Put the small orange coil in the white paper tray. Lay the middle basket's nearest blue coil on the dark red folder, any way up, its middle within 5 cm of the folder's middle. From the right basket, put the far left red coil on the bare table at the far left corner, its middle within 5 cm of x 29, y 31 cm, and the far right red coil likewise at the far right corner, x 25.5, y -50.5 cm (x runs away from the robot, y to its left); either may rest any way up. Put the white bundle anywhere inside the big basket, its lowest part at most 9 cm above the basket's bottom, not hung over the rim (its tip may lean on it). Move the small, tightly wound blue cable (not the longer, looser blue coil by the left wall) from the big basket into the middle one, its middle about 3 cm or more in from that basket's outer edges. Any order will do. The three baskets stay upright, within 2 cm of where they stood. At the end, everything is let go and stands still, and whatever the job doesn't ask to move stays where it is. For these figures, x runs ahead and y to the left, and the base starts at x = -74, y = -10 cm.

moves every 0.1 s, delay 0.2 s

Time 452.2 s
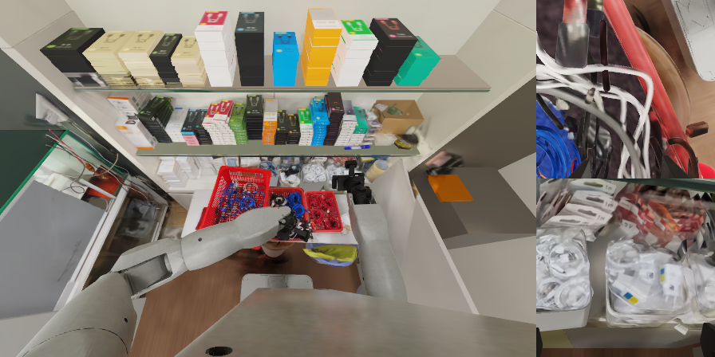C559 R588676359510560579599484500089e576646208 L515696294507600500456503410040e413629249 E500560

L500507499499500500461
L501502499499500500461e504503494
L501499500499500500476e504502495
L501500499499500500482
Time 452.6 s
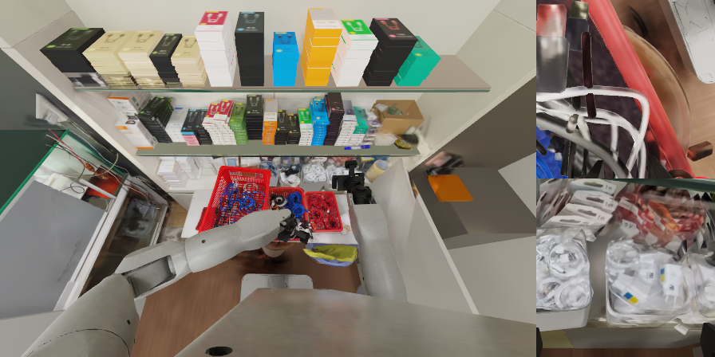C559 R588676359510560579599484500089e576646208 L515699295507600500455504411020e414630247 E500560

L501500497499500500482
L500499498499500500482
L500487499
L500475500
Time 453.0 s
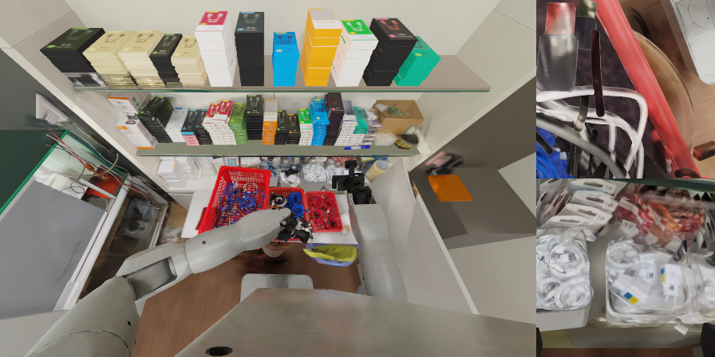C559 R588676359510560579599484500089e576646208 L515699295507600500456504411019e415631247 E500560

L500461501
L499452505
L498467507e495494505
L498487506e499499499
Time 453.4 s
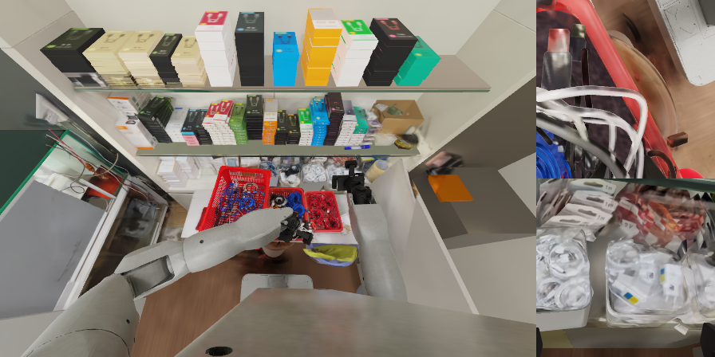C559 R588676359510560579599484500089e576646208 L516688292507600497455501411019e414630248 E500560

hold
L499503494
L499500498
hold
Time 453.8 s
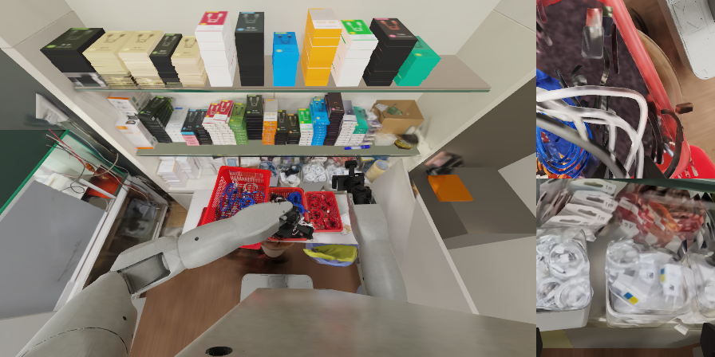C559 R588676359510560579599484500089e576646208 L515684294507600499455503411019e413628250 E500560

hold
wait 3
L491493504501506500490
L482488508502513500490
L465484516503520501490
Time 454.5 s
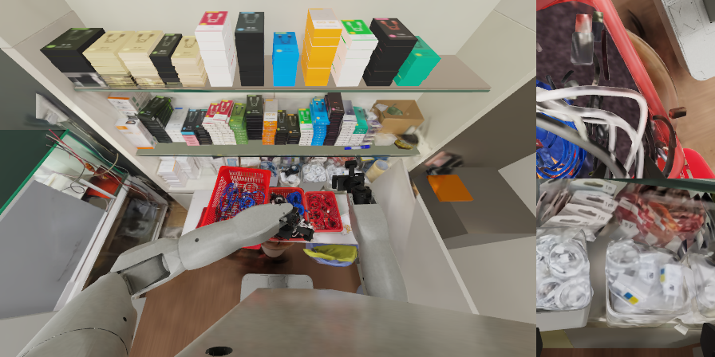C559 R588676359510560579599484500089e576646208 L515684294507600498452502412019e410627250 E500560

L455482523504524501490
R497500495496495499494 L446488527504525502490
R495502489491490498494 L441494528504525502490e456460506
R495502482487484496488 L439497527504525502490e457459503
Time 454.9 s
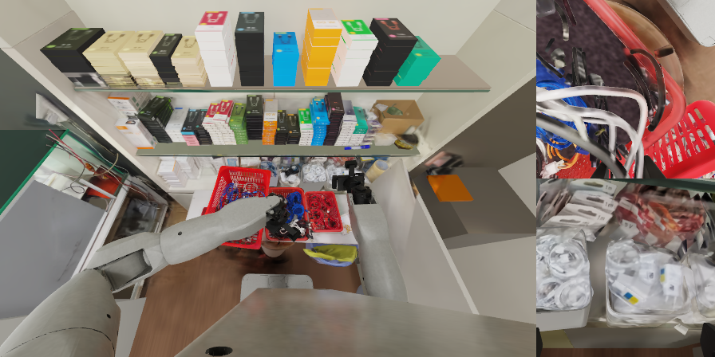C559 R586677358508562578599485502087e579646207 L500679301507600500426505433019e399618252 E500560

R499500478485481494492 L437497528504525502490
R498502476483479493487 L437498528503525502490
R496503474481477493491e573474512 L438498528503525502490
R493504471480475493486e570461516 L438497529504525501490
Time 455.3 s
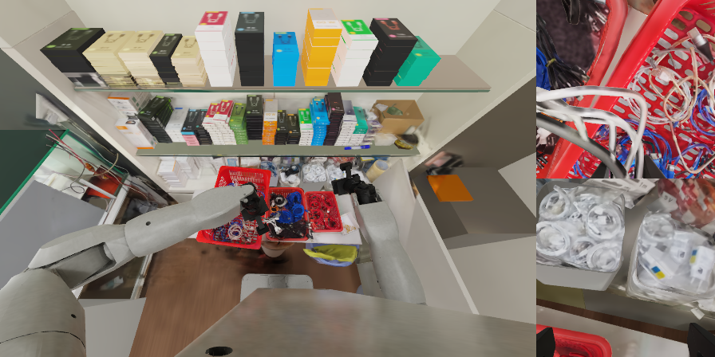C559 R582679351494576565595484528070e594642208 L478679311507600502406508467019e385604253 E500560

R495500471479473492492e555455520 L438498527503525501490
R497500470477472491487e519473518 L440503524502523503490
R497502470477474492491e514481522 L445506523503521502490
R490508468476474493482 L466523515502513501490
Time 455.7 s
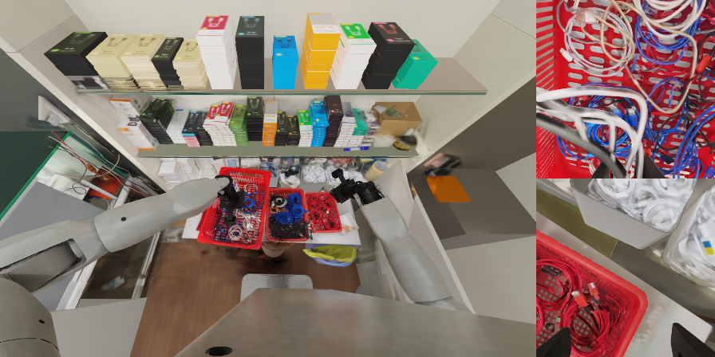C560 R581687340483587546583487554054e612641209 L462686320508600504400508501019e380599250 E500560

R486511466475472493488e534477534 L482538505500505502490
R496517477482478493494e525482530 L499546498
R506521494490486494500e509490523 L507548493e515512511
R503522502496494497500 L506537497e512507512
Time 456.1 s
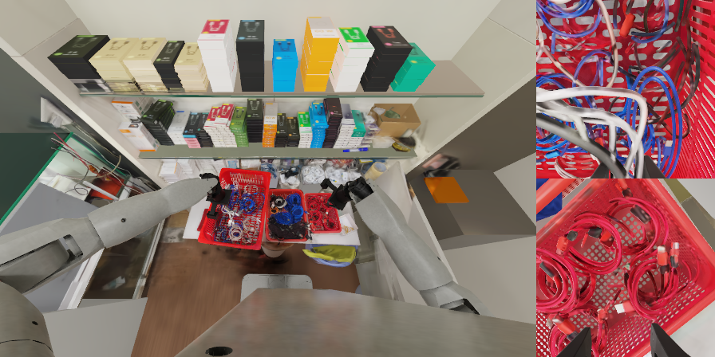C559 R573695329479597509557505582033e616637221 L446701332506600506402505519019e378599256 E500560

R496520501 L502525503
R493512498 L501511513503499499490
R494504498e485507495 L501510507
Re489505495 L501507502501499500532
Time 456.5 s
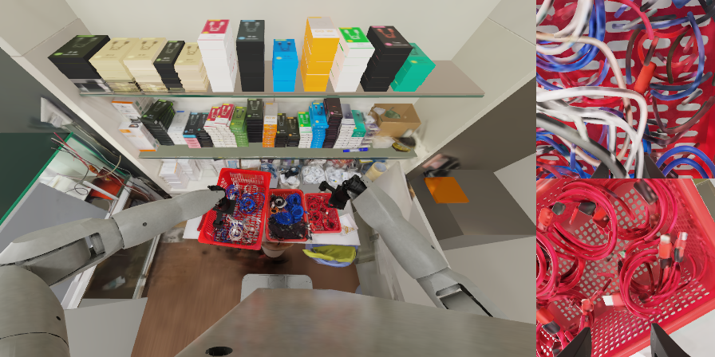C559 R575702331482598505554505584033e617636226 L449714329507600504402506520019e382603258 E500560

R496500499 L500503503501499501532e502496506
R495501497 L500500503501500501527e501495506
R498499499 L500498501500500500507
L500496505
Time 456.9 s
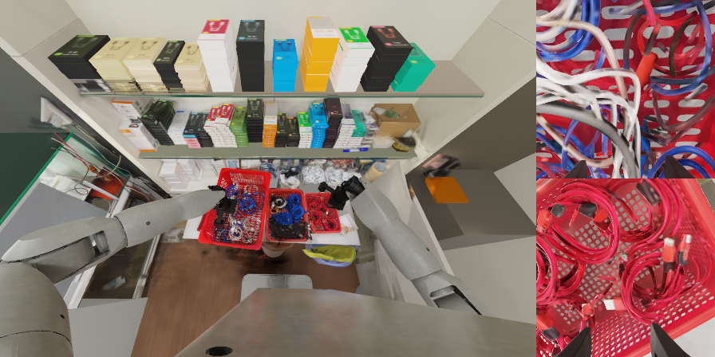C559 R575702331482598506554505584033e614638225 L449717328507600503402507519049e383603259 E500560

L500498502
hold
hold
hold
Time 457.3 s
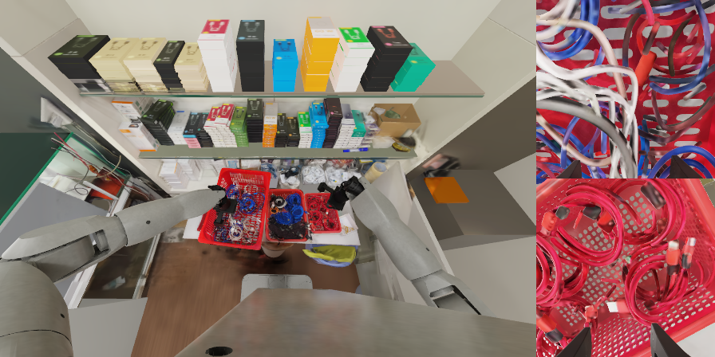C559 R575702331482598506553505584033e614638225 L449716330508600504402507518050e383602259 E500560

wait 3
R501511501 L500484499
R501524502 L499469499
R500520501 L500473499
R498514500e483507497 L495471503
R499512502e481507497 L495467501e487477502
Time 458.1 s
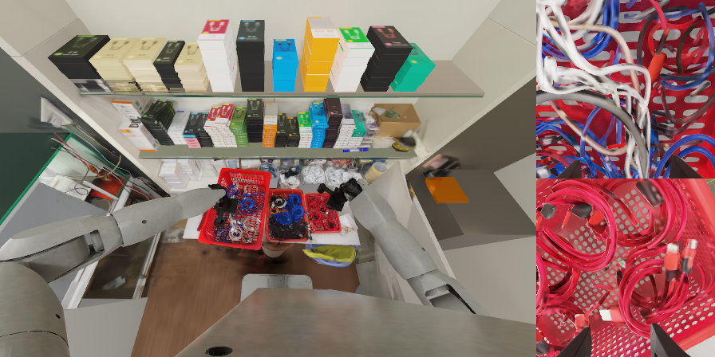C559 R576709331482598505553505584033e610639225 L451709329509599504402508519050e381600259 E500560

R496514501 L499467498e487476503
R495513498 L497463505
R498510499 L498459507
R499508501 L498461502
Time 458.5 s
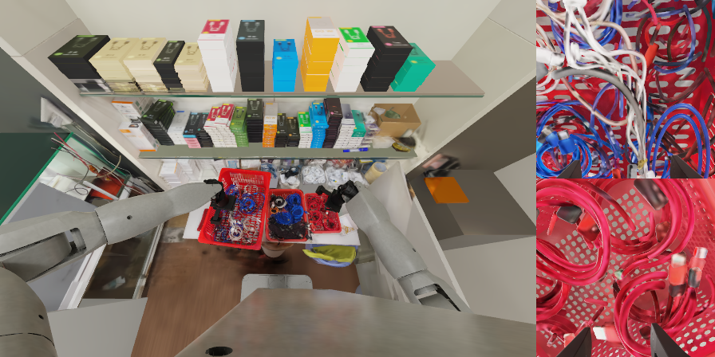C559 R575713332482598506553505585033e606642225 L450700328508600503402507519050e377594260 E500560

R498509501e485504499 L498477501
R497511501e482505499 L498491500
R495507500500500500467 L498498499e498491505
R495503498500500500467 L498499498e499491504
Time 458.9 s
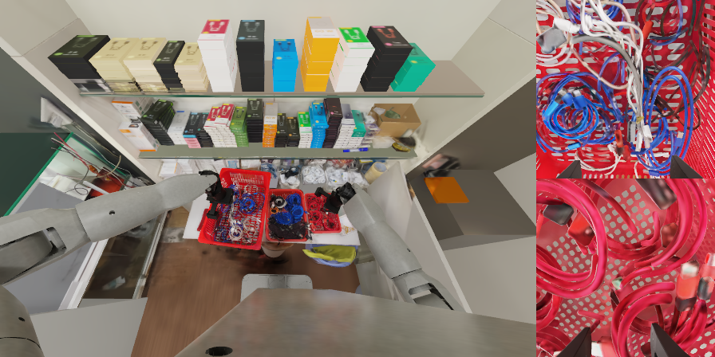C559 R576717333483598507554503584033e602643225 L449687331508600505402507518050e374588259 E500560

R500499500500500500482 L499496502
R501498502501500500491 L501493507
R501498502501500500492
R501498502500500500492 L499502495
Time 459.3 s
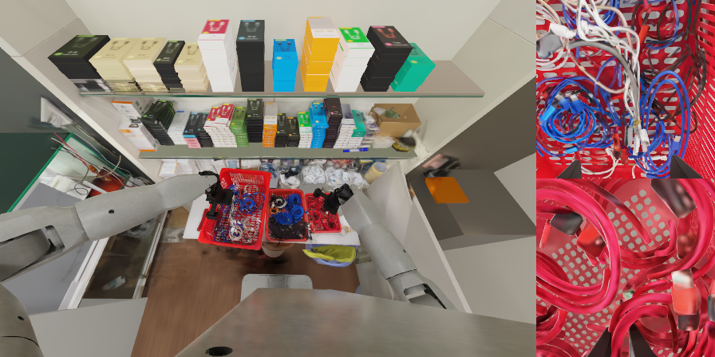C559 R574719332482598505553505585008e600644224 L449687331508600506402507519050e373587260 E500560

R501498501500500500493 L499501496
R501491500
R500484498
R498475499
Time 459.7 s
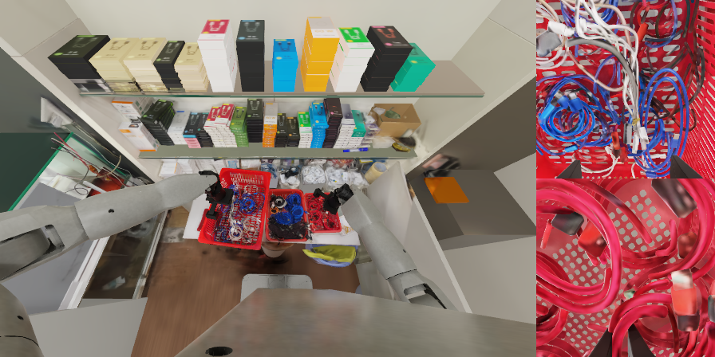C559 R573719332482598505553505585008e600644224 L449688330507600504402506519050e373587260 E500560

R500473498e503498495
R502479498e499500495
R500484497 Le500493504
R495487496 Le500493505
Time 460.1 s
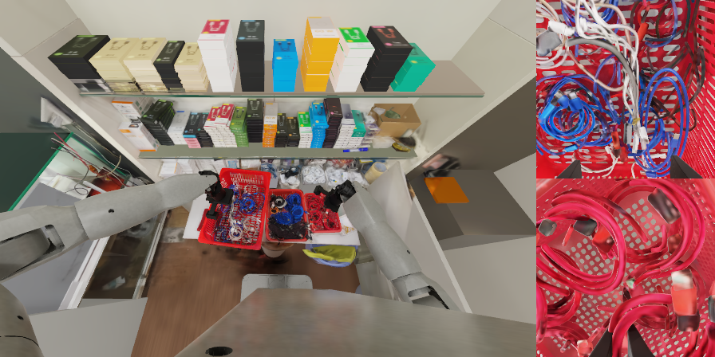C559 R575709333483598507553503585007e601643223 L449688330507600505402506519050e373587260 E500560

R496487496 L500497503
R499488498e492502496 L501495505
R501490498e489503496
R498492498 L500501497
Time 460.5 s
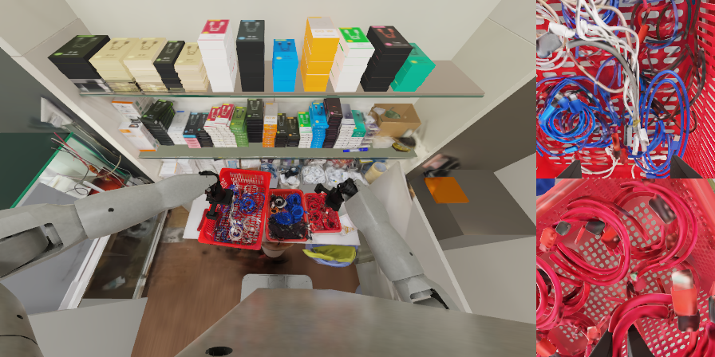C559 R573705332483598506552504585007e601644222 L449688330508600505402507519050e373586261 E500560

R491492496 L500500498
R495491497
R499493499e491502497 L500498501
R499495499e490502498
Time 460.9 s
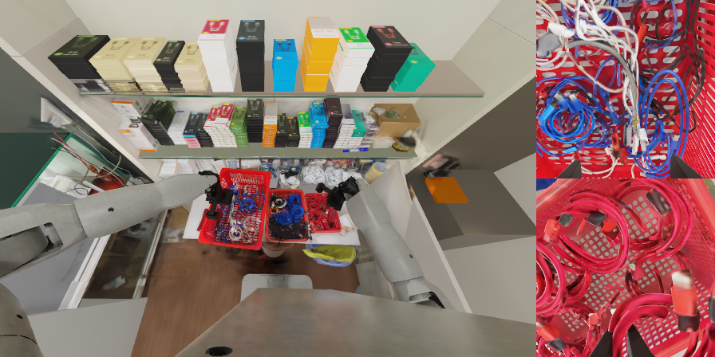C559 R573702332483598506552504585007e599644222 L449688330507600504402506519050e373586261 E500560

R496498499
R493499496
R497499498
R498498498
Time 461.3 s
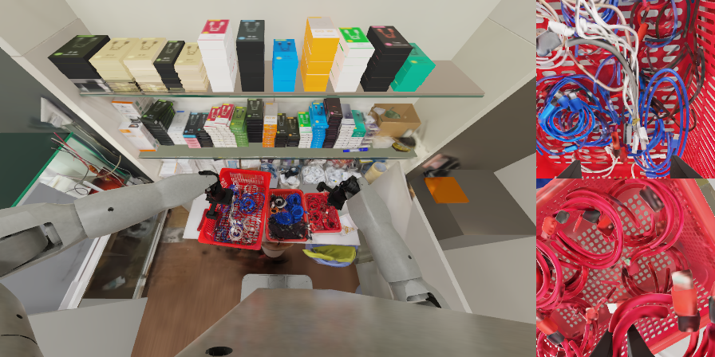C559 R574702332484598506553503585007e597645221 L449688330507600504402506519050e373586261 E500560

R498498499
R499498500
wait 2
R515497503500494500494 L513498497499493501500
R530496506500488500494 L527498495499487501500
R553495510499481499494 L545497491498481501496
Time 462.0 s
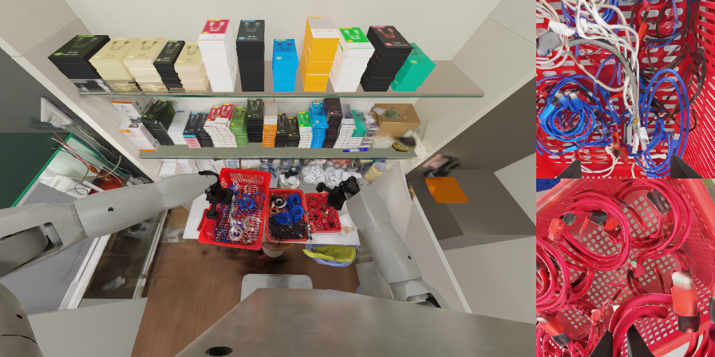C559 R572702331481598505549505587007e600644222 L448688329506600504401505514050e375587262 E500560

R571491516500477498494 L560496488497477500500
R573495519501477498494 L564497485496475500483
R568504517501479498494e543472526 L564498485496474500486
R542525509499487499494e524482520 L562498485496474501494
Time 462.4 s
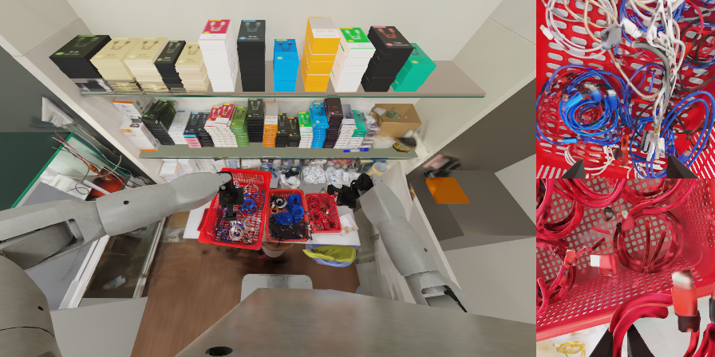C559 R594702334480598498519506598007e610639227 L467687326502600503402503479038e382594267 E500560

R524539505499495499494 L562498485496474501500e539535511
R509545503 L563497485496474500500e542536509
R496549498 L563499483496474500500
R494541499 L560502481495474501500
